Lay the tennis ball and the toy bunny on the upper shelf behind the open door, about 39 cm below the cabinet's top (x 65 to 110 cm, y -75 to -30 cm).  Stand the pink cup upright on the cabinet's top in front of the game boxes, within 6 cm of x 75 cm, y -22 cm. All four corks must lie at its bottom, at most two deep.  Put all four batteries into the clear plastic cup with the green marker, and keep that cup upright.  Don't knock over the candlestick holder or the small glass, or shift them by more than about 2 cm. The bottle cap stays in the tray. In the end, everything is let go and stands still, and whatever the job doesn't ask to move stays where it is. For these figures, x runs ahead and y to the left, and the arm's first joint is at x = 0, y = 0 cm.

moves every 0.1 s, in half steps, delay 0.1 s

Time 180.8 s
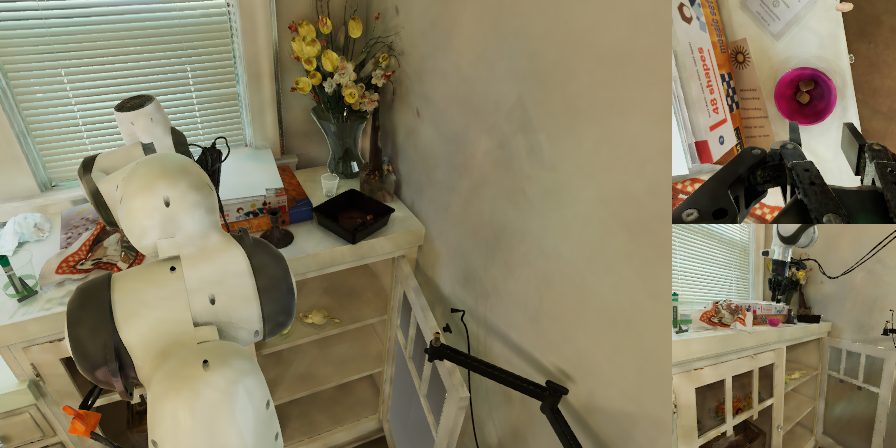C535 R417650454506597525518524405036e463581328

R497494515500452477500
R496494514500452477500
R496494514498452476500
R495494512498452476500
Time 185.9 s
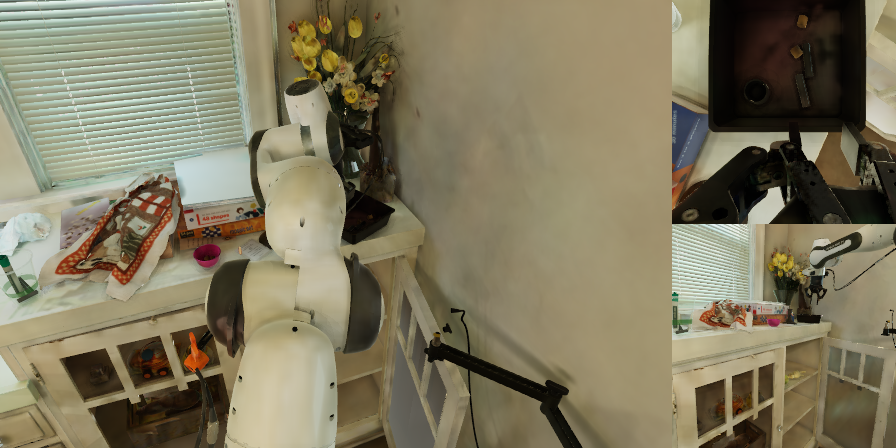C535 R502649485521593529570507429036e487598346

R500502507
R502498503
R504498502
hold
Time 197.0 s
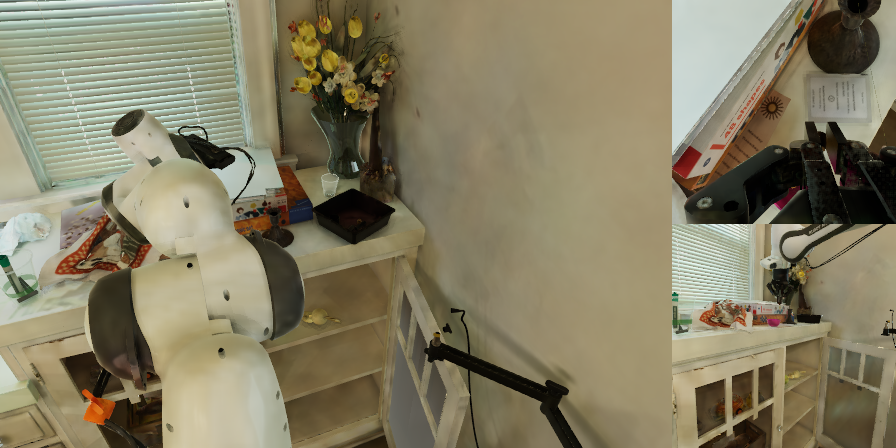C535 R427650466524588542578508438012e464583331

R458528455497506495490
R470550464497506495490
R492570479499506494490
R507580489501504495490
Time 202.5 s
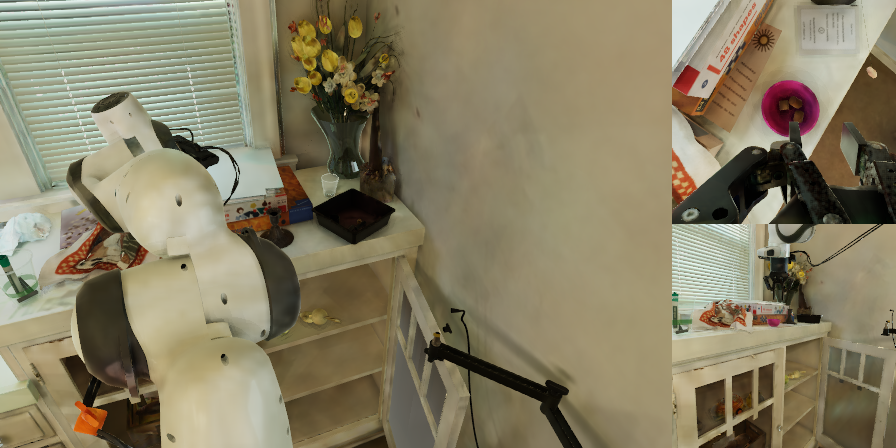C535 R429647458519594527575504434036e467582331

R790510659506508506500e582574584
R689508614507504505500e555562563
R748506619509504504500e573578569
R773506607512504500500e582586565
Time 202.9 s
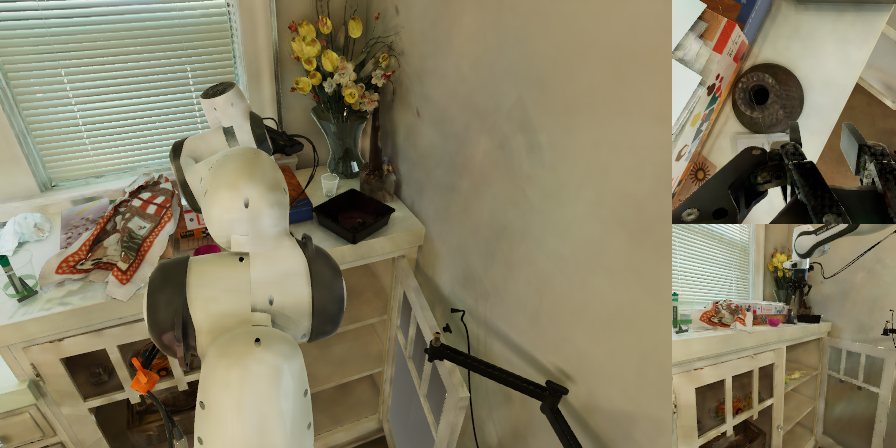C535 R471648475520594526572504430036e478589339

R709502584510502501500e563570552
R666502565510502501500e554562540
R576500546508498502500e525544527
R518494536508496502500
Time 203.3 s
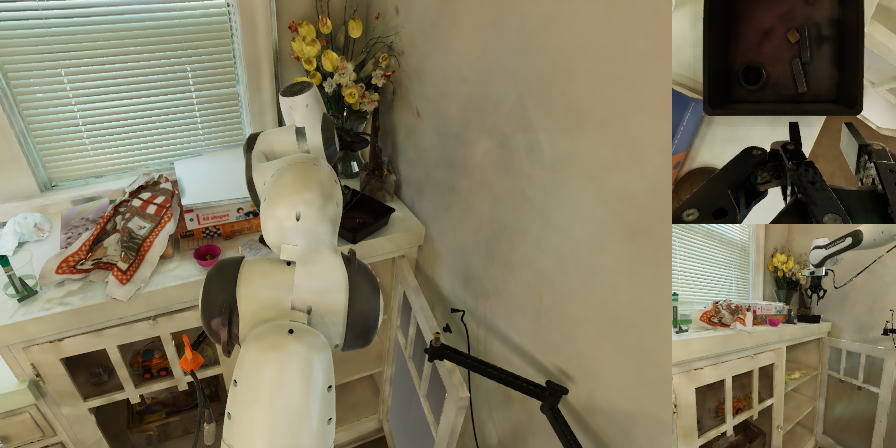C535 R503650482522594527570504428036e487595344

R493492527508496502500
R491492524506498503500
R494492522505498501500
R498494520505498501500
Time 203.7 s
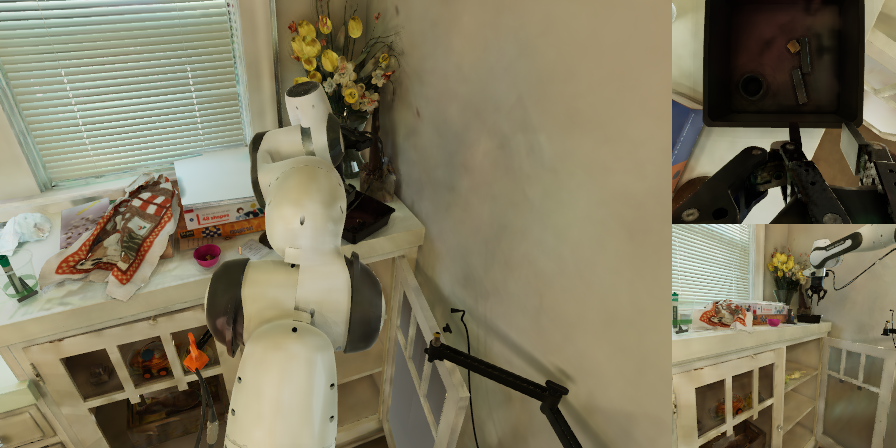C535 R502649484521593529570506429036e487597345

R500498516
R503500512
R502500508
R502500503
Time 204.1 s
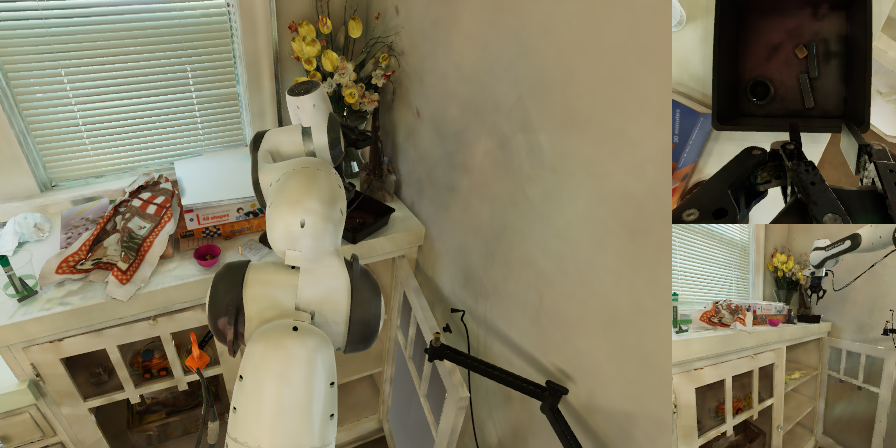C535 R502649486520593530571507430036e487599346

hold
hold
hold
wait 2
R508518507501494502488
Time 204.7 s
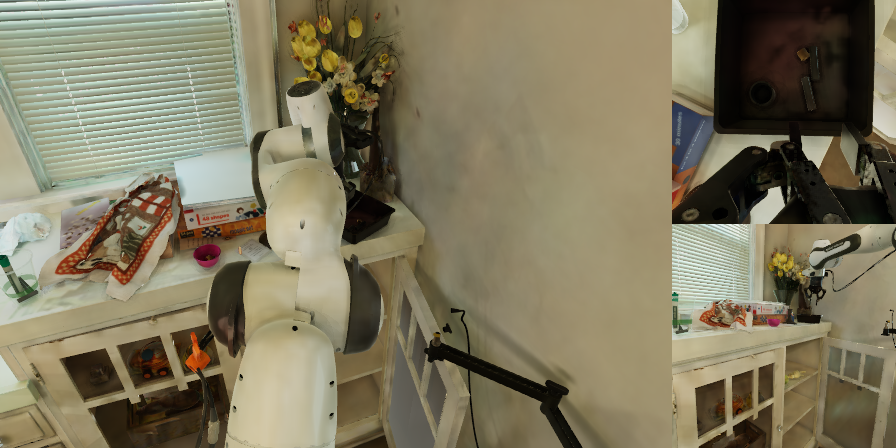C535 R502649486521593531571507430036e488600347

R516536519499488503488
R526562529500482504492
R534580538500478507500
R531572537501480506500
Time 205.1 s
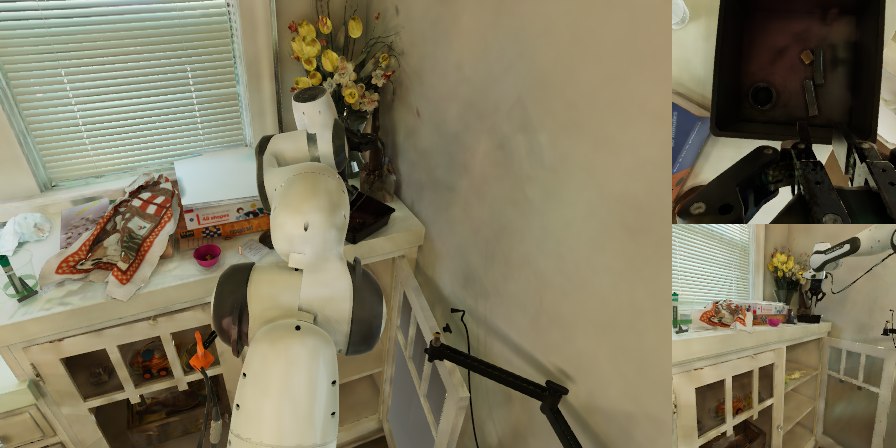C535 R505655489518593532576508435024e489603348

R524576537501482506500
R517576534501484506500
R507576528501490506500
R504574523501494506500
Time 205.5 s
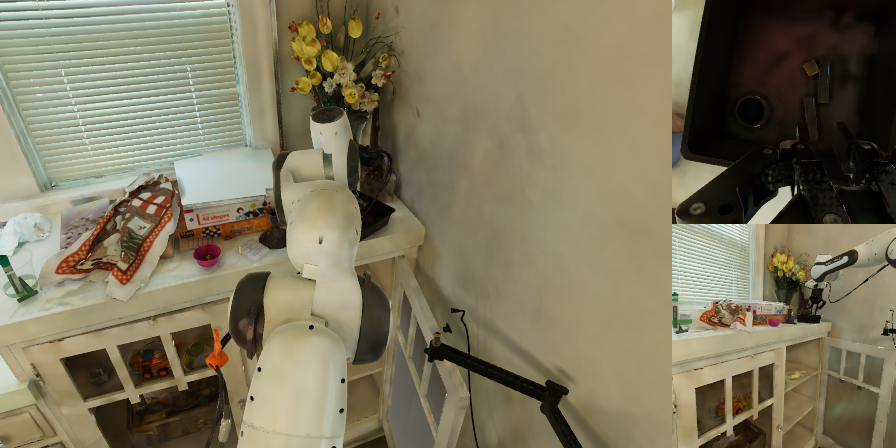C535 R509667493514594532581508442024e492610351

R500550516503496505500
R497524511
R497506506
R497498502
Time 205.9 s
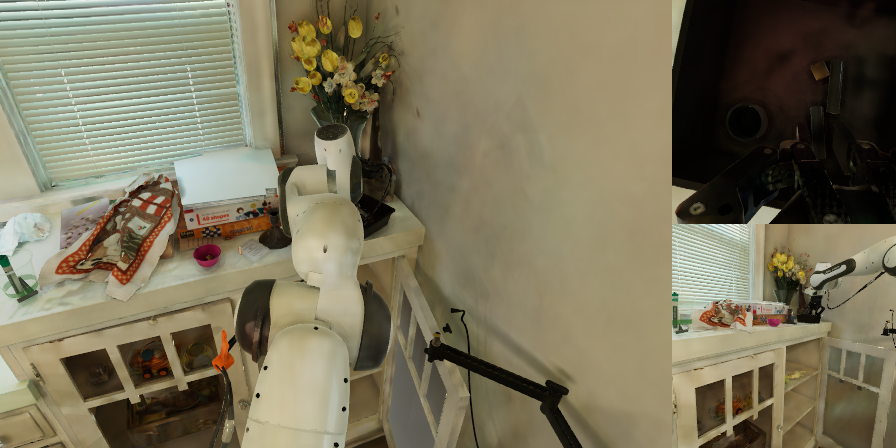C535 R509674495513593533582509443024e492615353

R496504500
R497514499
R497520499
R499524498
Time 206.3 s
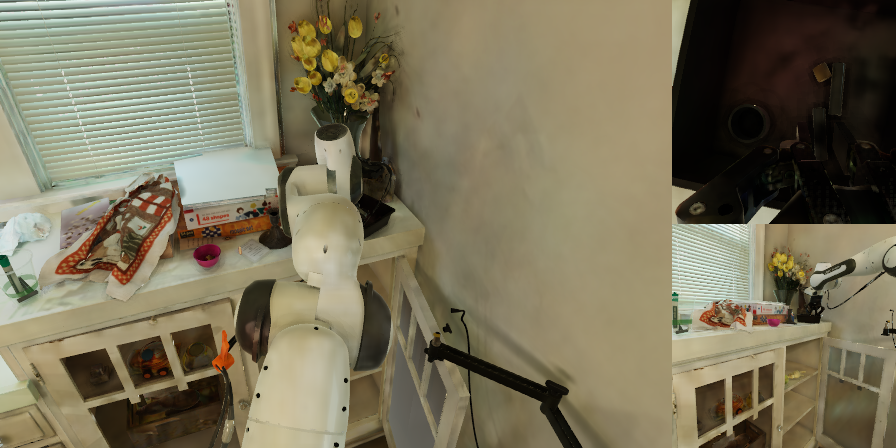C535 R509674495513593534582509443024e492615353

R498522497
R498518497
R497514495
R497510495
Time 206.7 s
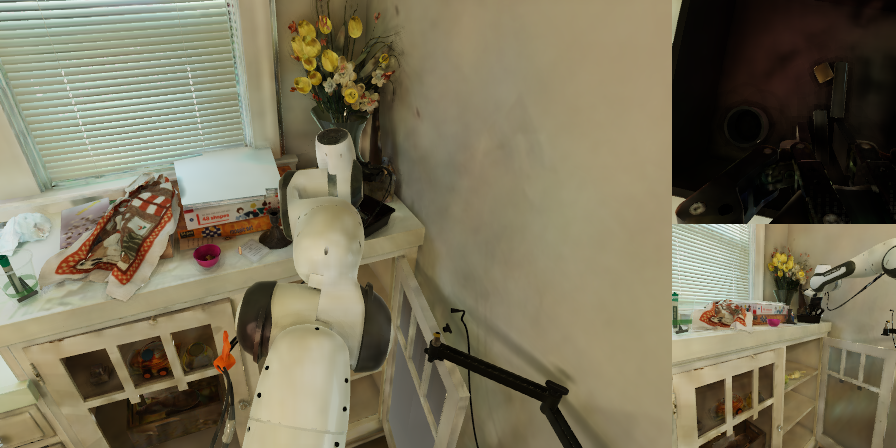C535 R510677495513593534582510443024e492616353

R496508493498500504476
R496506493498500504476
R496506493498500504479
R496506493498500504489
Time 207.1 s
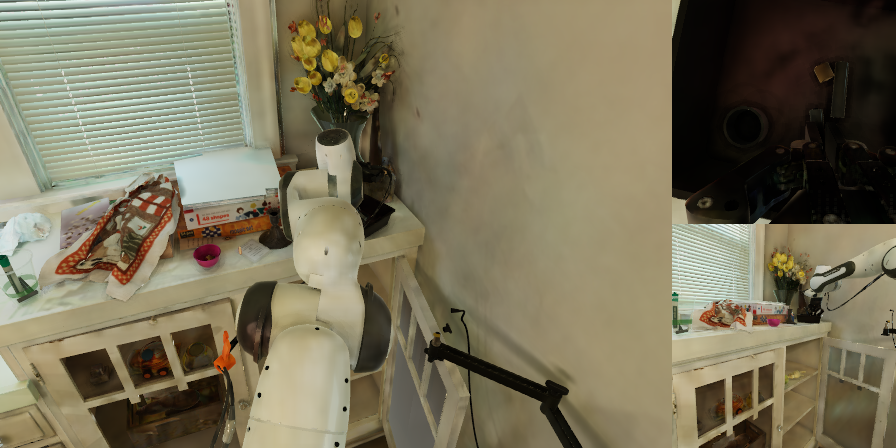C535 R509677495512593534582510443009e493616353

R497506495499500503491
R499506494498500501491
R499506494498500501491
R499506494
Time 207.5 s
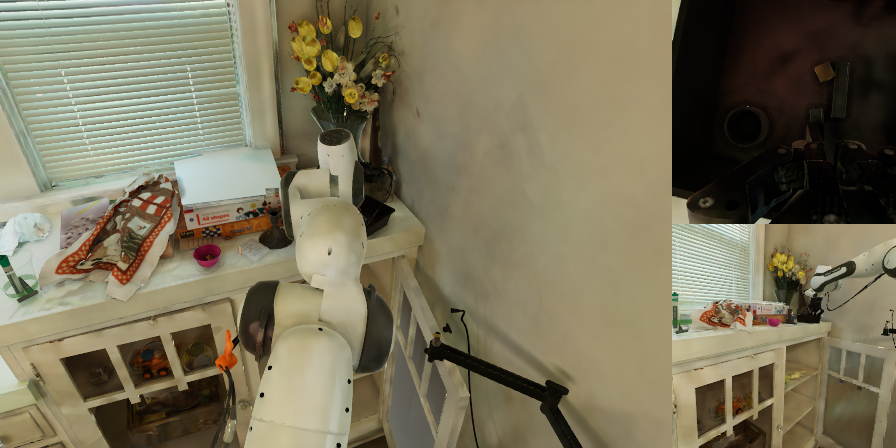C535 R509677495511593534581512443009e493616353

R499506494
R499506494
R499506494
R499480494
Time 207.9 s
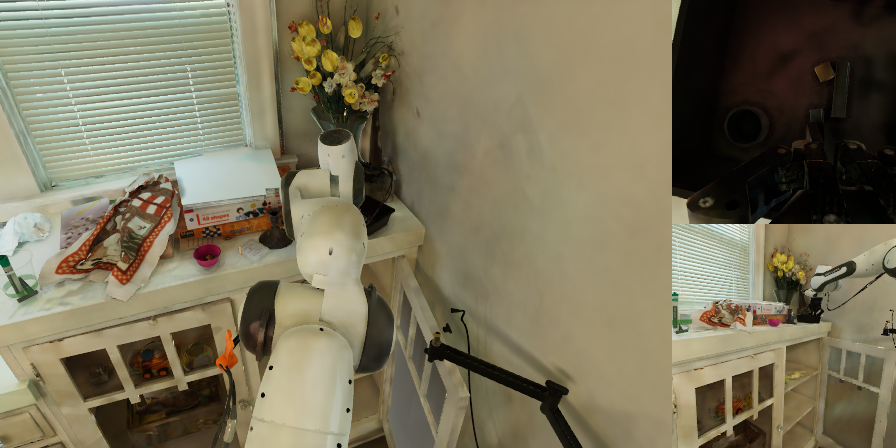C535 R509677495511593534581511443009e493615353

R499454494
R495416487500506500491
R494380478500510500491
R486354460499522503491
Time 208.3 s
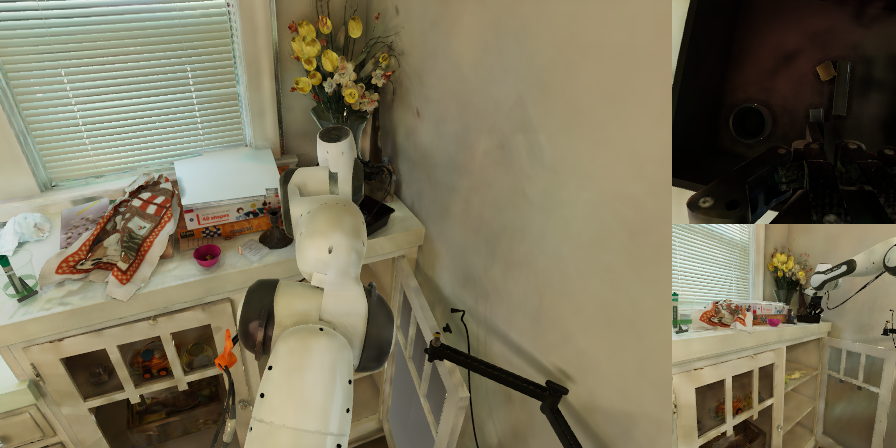C535 R508671495511593535581512443009e493612352

R477348441496534505491
R469352428495542507491
R464360419495546507491
R479402436496536505491
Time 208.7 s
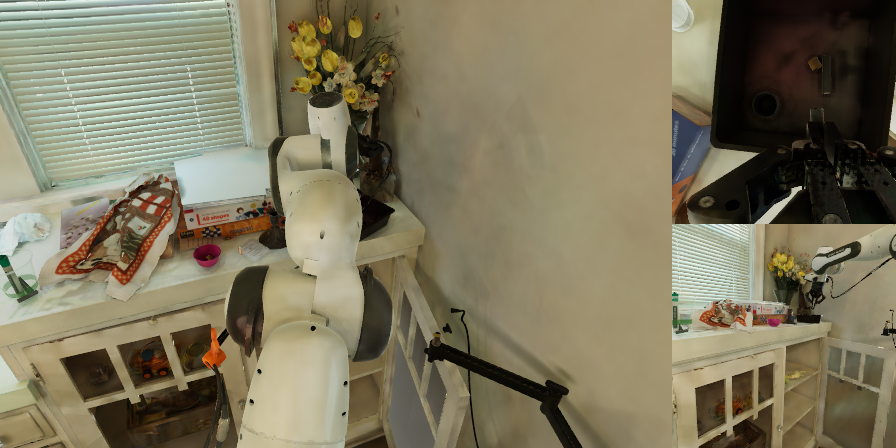C535 R504651488512594532571514432009e491603348

R493440456497524502491
R505474474498516501491
R512492484498512501491
R511494491500510500491
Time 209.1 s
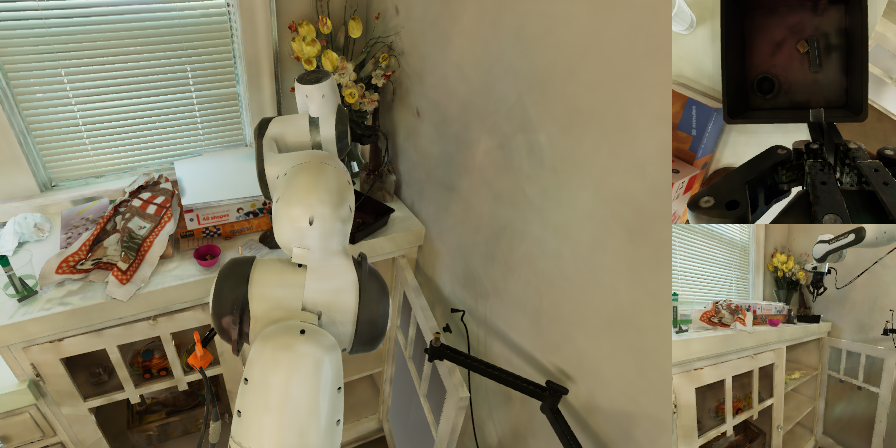C535 R502645483514594530566514426009e489596344

R509488495500508500491
R505482497502506499491
R499484498
R496488498
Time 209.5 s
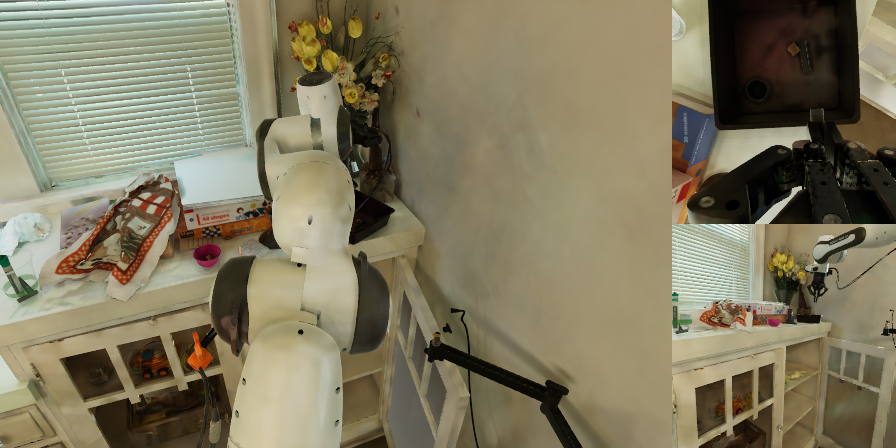C535 R503644483515594530564514424009e489595344

R496496498
hold
R501506497
R502504499
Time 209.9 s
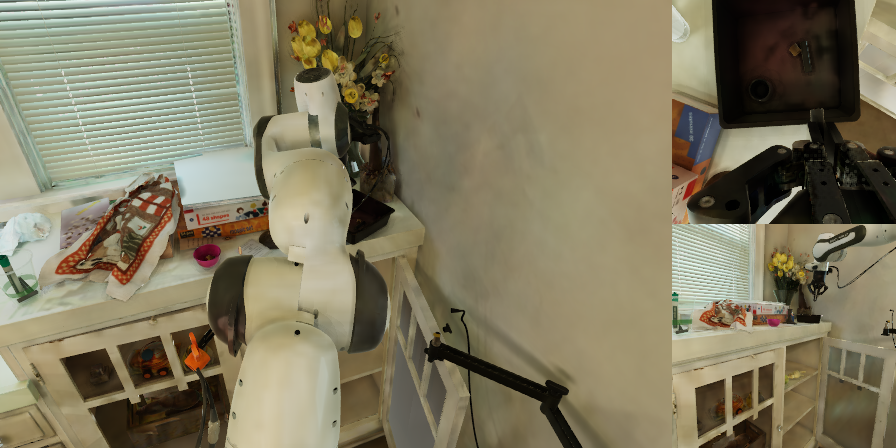C535 R503643483515594530564514424009e489595343

hold
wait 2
R486500504501500502491e497502502
R447500508502502508491e486504504
R388500514505504516491e471506505
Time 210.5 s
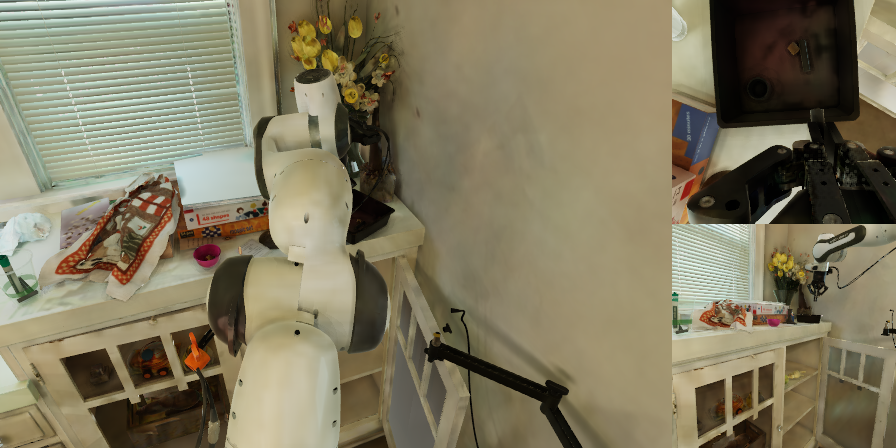C535 R501643482514594530563514424009e487595343

R320500517507508524491e451508508
R257500517508512530491e433512509
R206498508508514537491e416514507
R282496507507510528491e439514506
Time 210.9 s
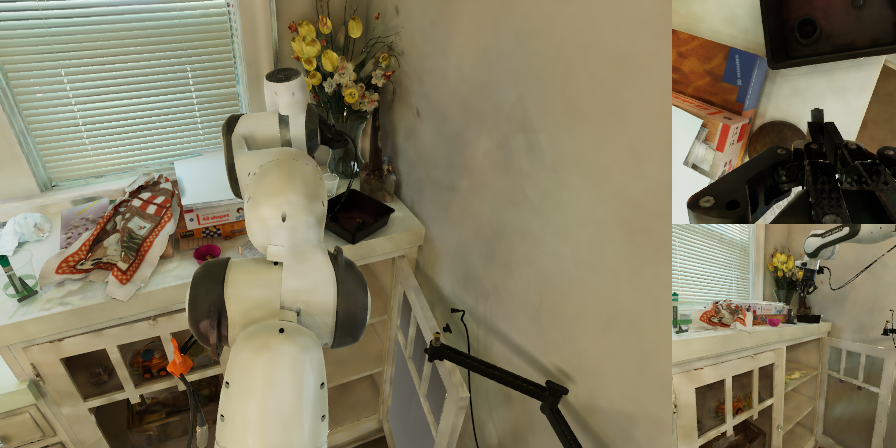C535 R469644482502595530556524421009e480595343

R261494499505512532491e433518504
R233492482503518540491e425522502
R293492491503514533491e442522504
R247492472501516537491e426526499
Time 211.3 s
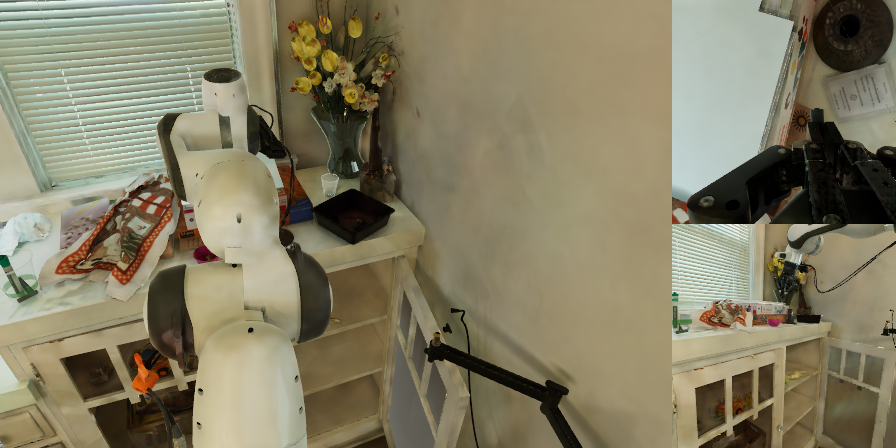C535 R429643477487595529547532417009e469595342

R213490445496518541491e414530495
R281494461498516532491e434530499
R251492435492516535491e423532494
R235488411485518539491e417534488
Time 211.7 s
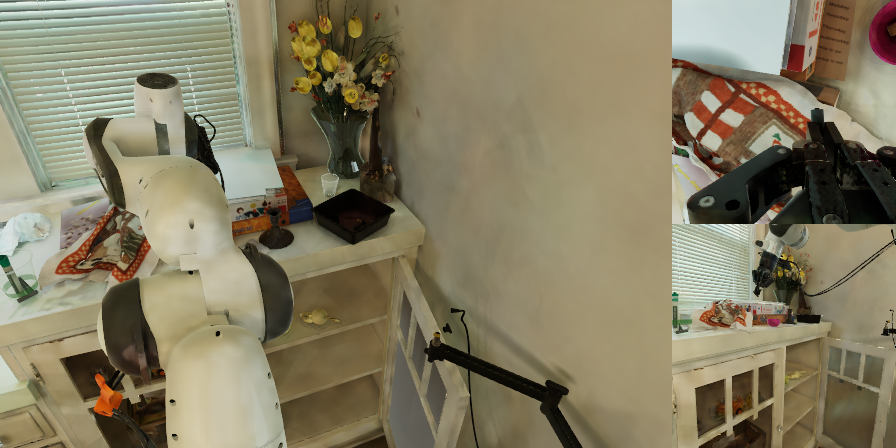C535 R391641465474593526535534413009e458595339

R301488438490514531491e437534495
R288486418488514530491e430534488
R286484403483516531491e430534483
R277484385480516533491e425534479
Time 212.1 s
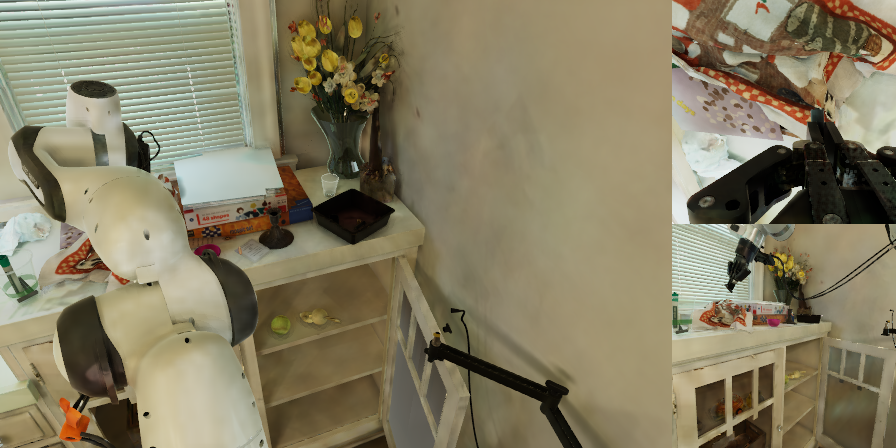C535 R356639446460590518524529407009e448596335

R292484383479514528491e429534477
R333488405484512523491e441532481
R391492448491510517491e458530492
R445496493497508511491e476528502
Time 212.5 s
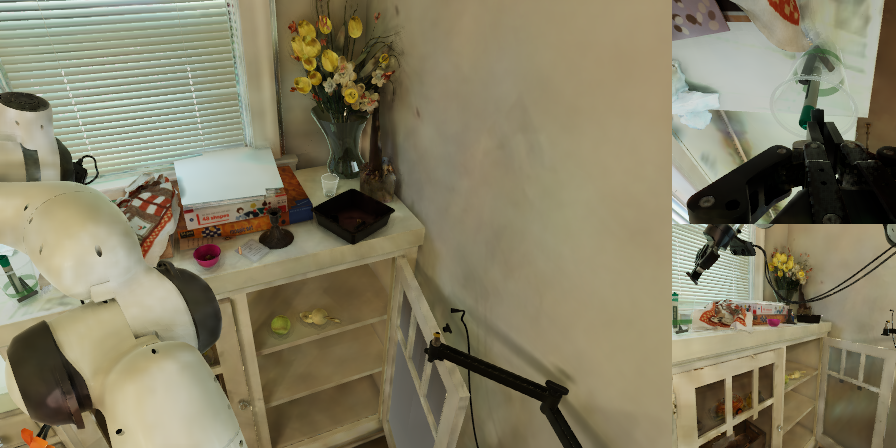C535 R328637425451587509516519403009e440597331

R477498520502506508491
R490500531504504507491
R492500530505504504491
R490500527505502504491
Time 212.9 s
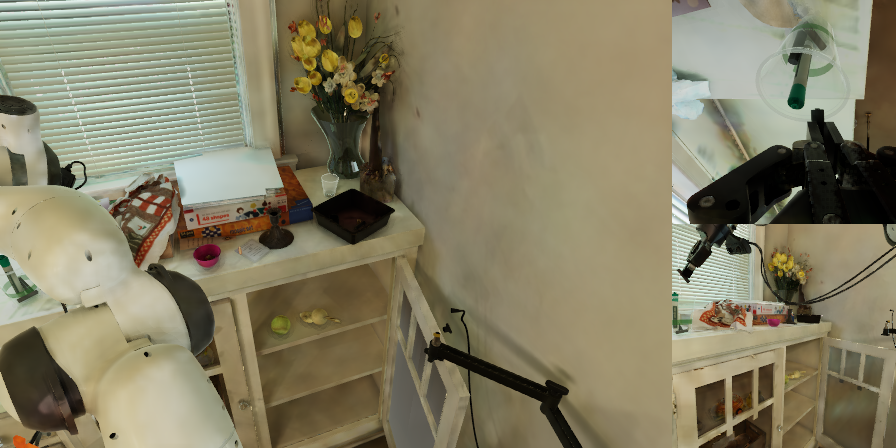C535 R327637425450586509515518403009e438598330

R488500523505502504491
R489502520505502504491
R491500517
R494498510
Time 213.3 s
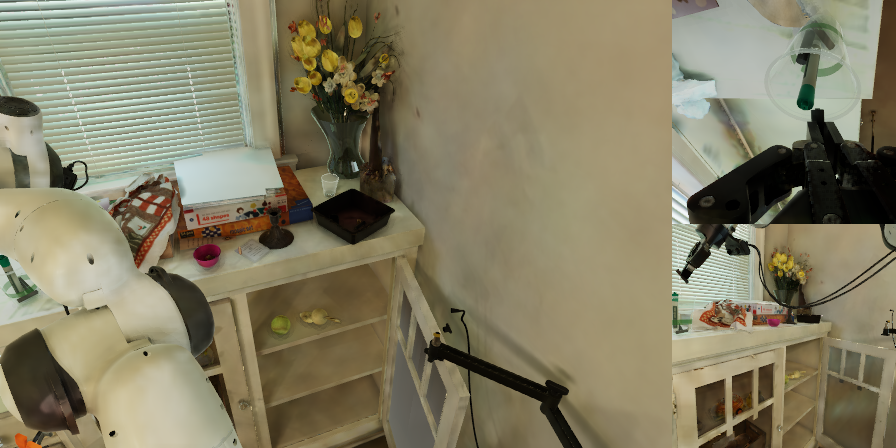C535 R326637427449585510513520403009e438600331

R498496504
R499496498
R501496497
R500498496
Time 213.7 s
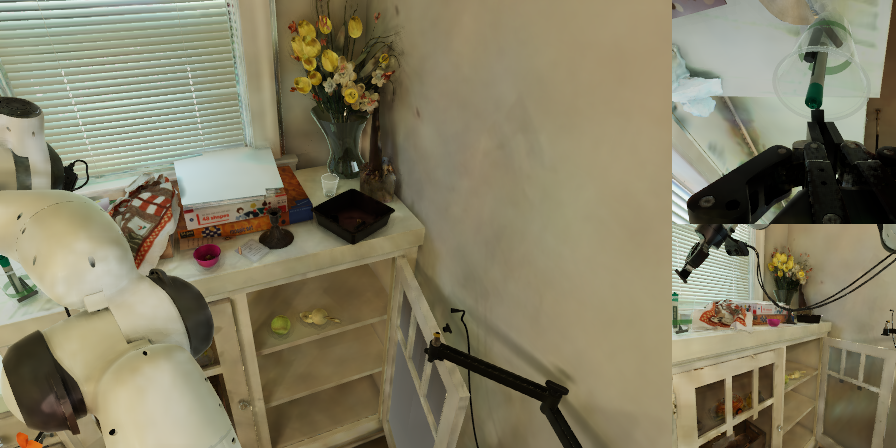C535 R325637428448585511513520403009e437601331

hold
hold
hold
R504502500
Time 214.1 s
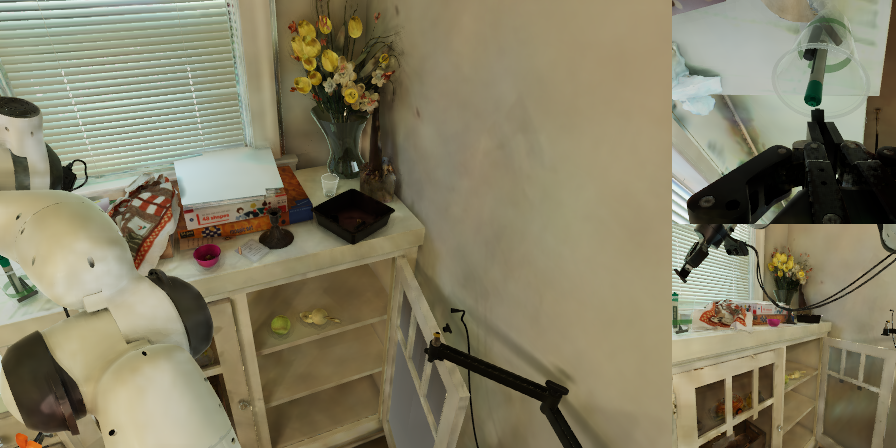C535 R325637428448585511513521403009e437601331

R504502500
R503502498
hold
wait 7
R502496499
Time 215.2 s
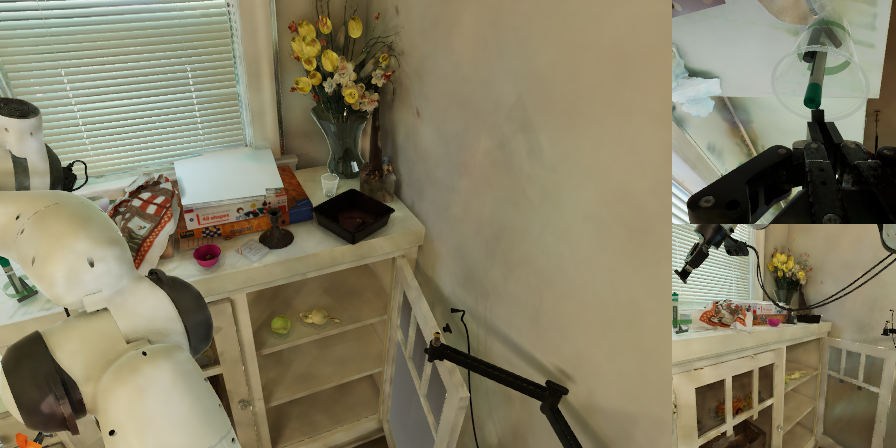C535 R325637428449585511513521403009e437601331

hold
hold
hold
hold
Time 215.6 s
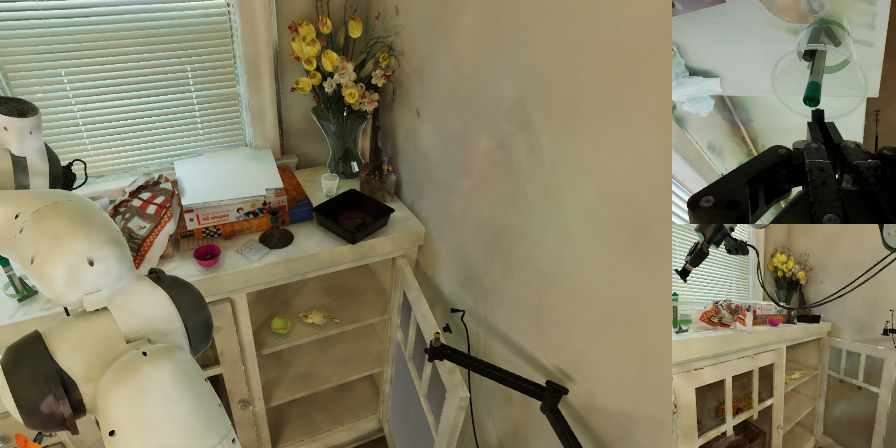C535 R325637427449585511513521403009e437600331

hold
R501520502
R500536500
R500554500
R499562498
R501562497
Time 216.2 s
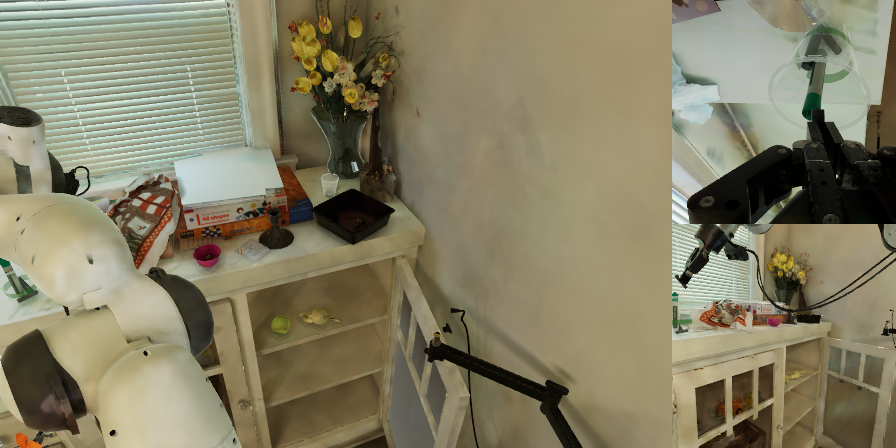C535 R325643428449585512512520403009e438600331

R502558496
R502548496
R504540495
R502522496
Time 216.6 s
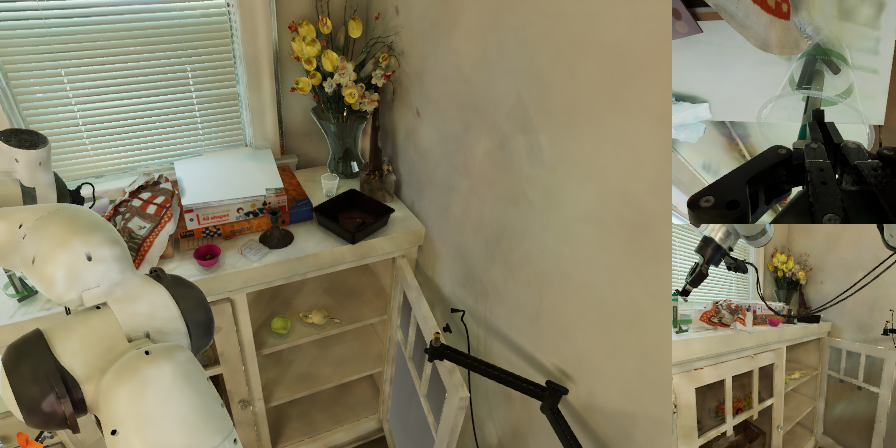C535 R325652428450586512511520403009e438599331

R502508496
R501498497501494502514
R501494497499494503508
R500494500499496503508
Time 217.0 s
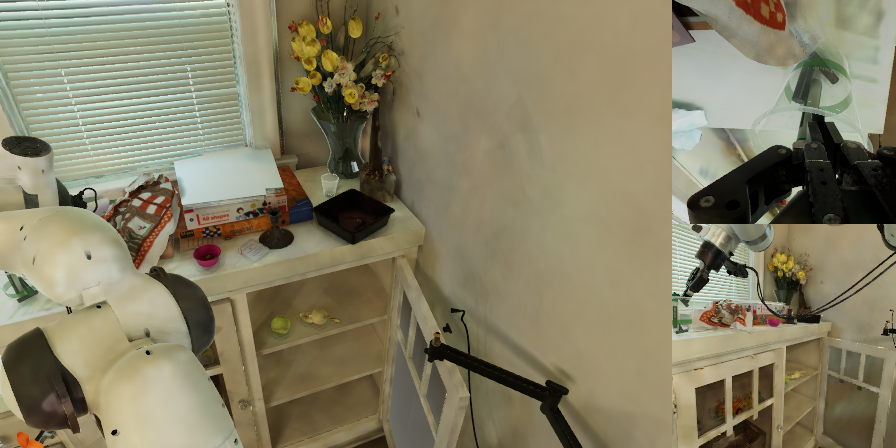C535 R325654428450586512512520403018e438599331

R500496500
hold
hold
hold
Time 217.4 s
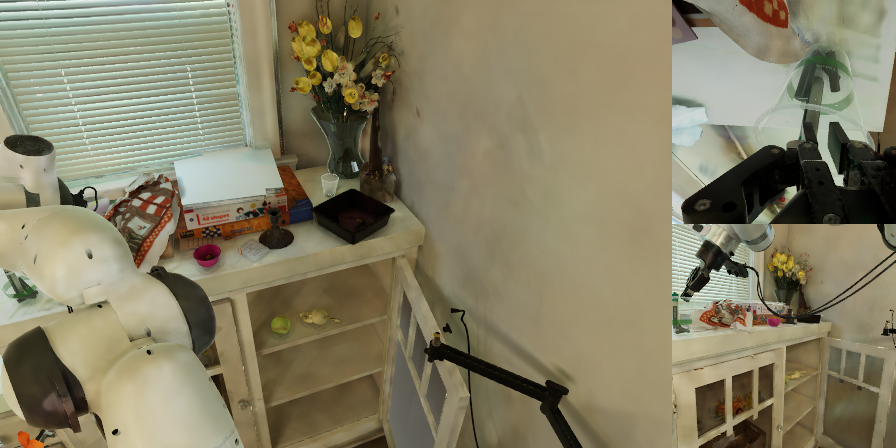C535 R325653428449585511513520403016e438599331

hold
hold
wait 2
R501476497
R501450497
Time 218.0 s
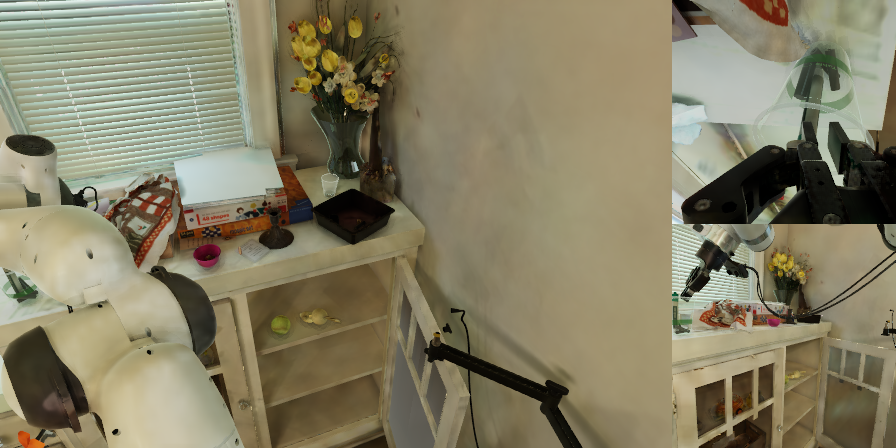C535 R325653428448585511513520403016e439598331

R511412498500500500519
R520384498500500500519
R544372495500502500516
R564370495499504498507
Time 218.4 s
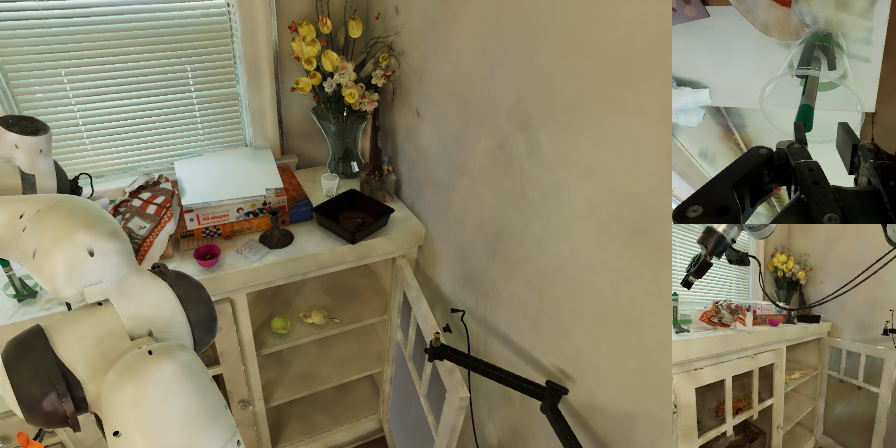C535 R327639426448585510515521403036e440596330

R552410498
R533452497
R513490499
R500512500
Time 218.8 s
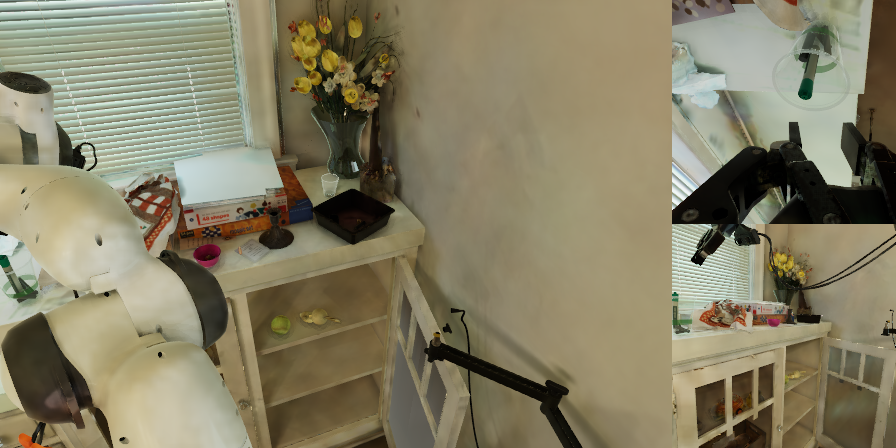C535 R334626426448585510515521403036e444591328

R498516501
R499510503
R498504504
R498502504
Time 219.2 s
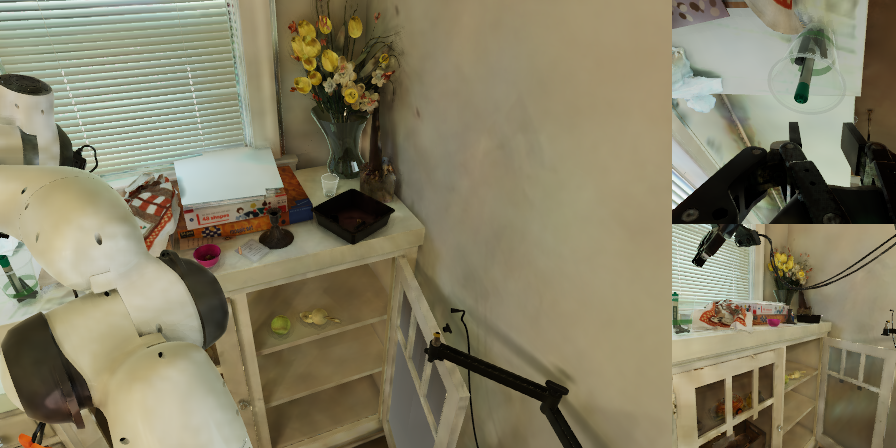C535 R334628425449585510514519403036e444590328

R498500504
R498500504
R499500505
R499500505
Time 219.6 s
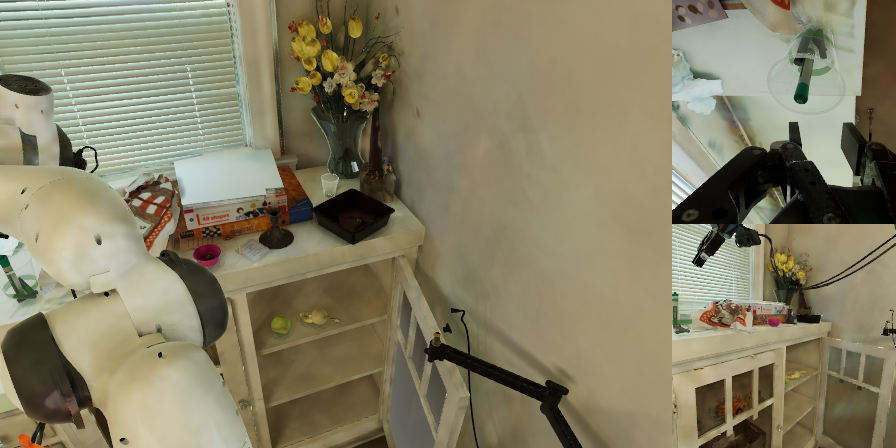C535 R334628425449585510513519403036e444590328

R499500505
R498500504
R498498504
R498498504
R498500504
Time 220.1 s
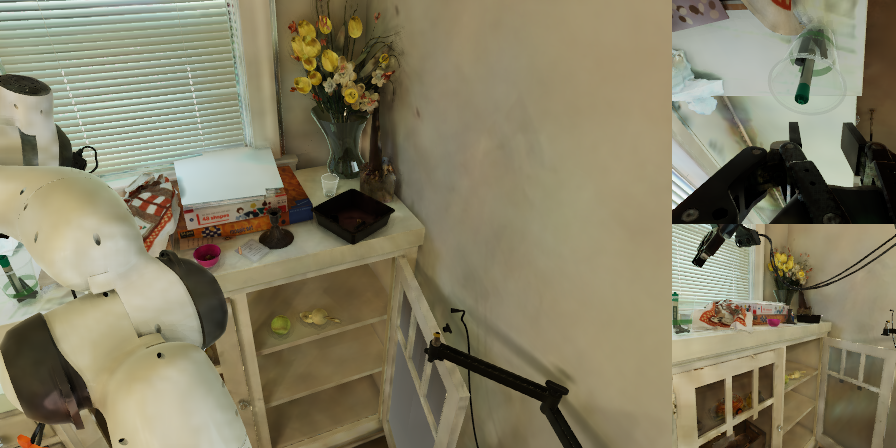C535 R334628426449585510513519403036e444590328

hold
hold
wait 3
R509500511503498498500e503500501
R535506535509498495500e510502508
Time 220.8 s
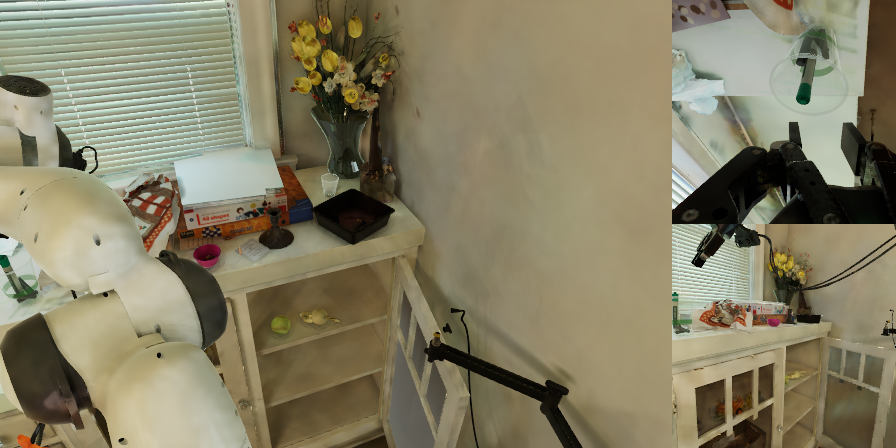C535 R334628426449585511513520403036e444591328

R576516571515494489500e520504518
R627528611522490482500e533508529
R681536644527484475500e549512541
R730544667530480468500e560514548
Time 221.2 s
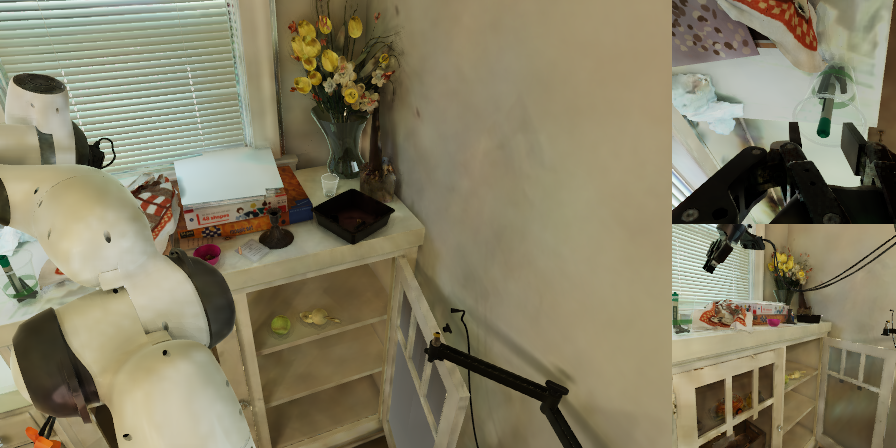C535 R349631440456588519517528406036e448591331

R672532620521482476500e546512536
R696534617520480470500e552514537
R730536620522476462500e559516537
R793542632522472450500e575518542
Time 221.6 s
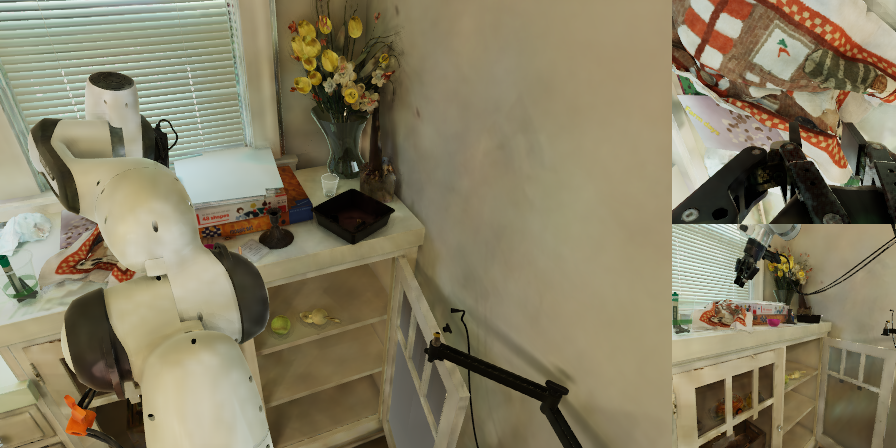C535 R382637462470591529528537412036e456593337

R728532594514478464500e560514532
R751532585507478461500e568516532
R774532572504474456500e570518529
R703522546502478464500e552514521
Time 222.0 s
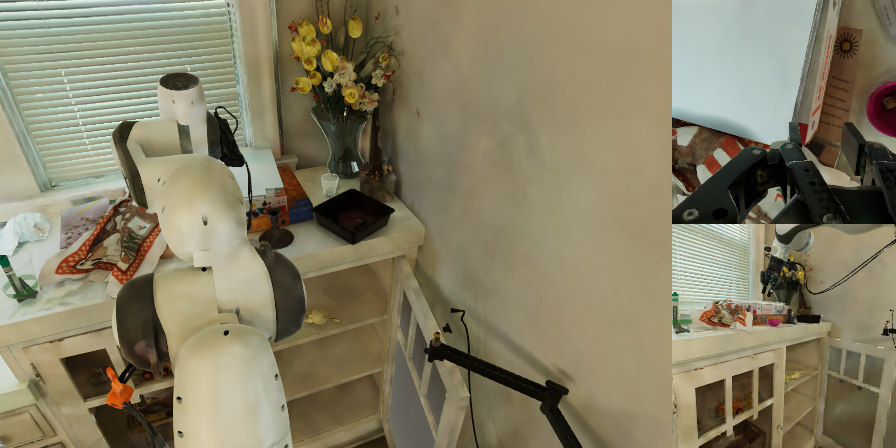C535 R424643479489593535545536418036e466595342

R735524541498478462500e563514521
R756524529494476457500e568516518
R783524520490474455500e576516518
R707518509489480469500e558514512
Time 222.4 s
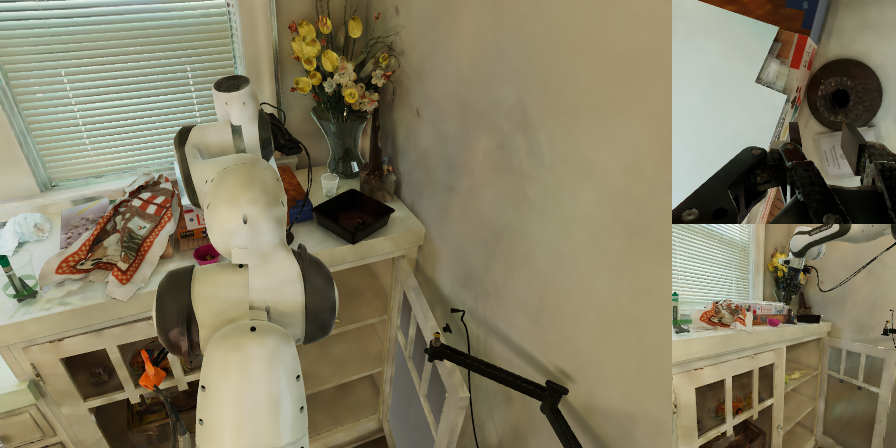C535 R464646487507593536559525423036e476597344

R692516499488482472500e554512510
R666512491488482475500e546510508
R649510485486484476500e541508504
R613508483488488484500e534506503
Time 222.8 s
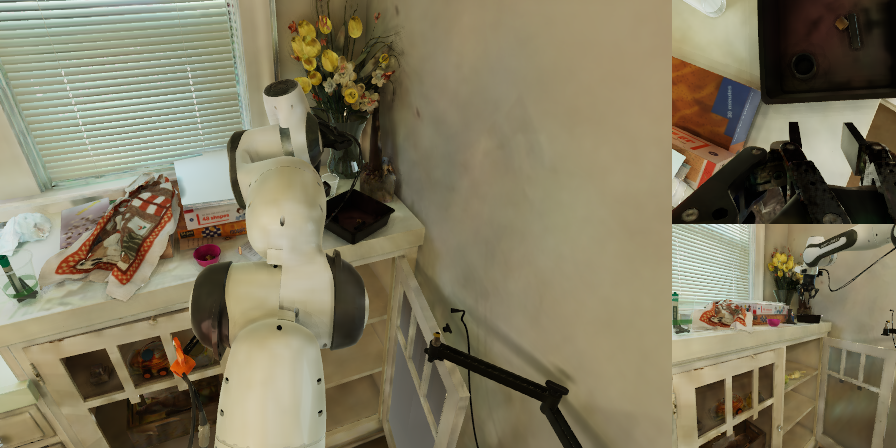C535 R494648488519592534567513427036e484598346

R565506485490492492500e520504502
R522504487492492498500
R500502488493494500500
R496502489494494501500
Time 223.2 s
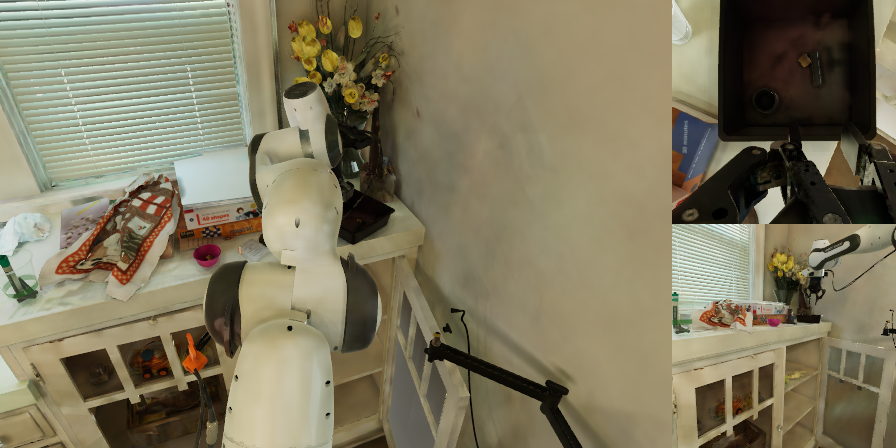C535 R502649487522592533569509428036e486599346

R498502489494496501500
R500502488494496501500
R501500490494496501500
R500500493
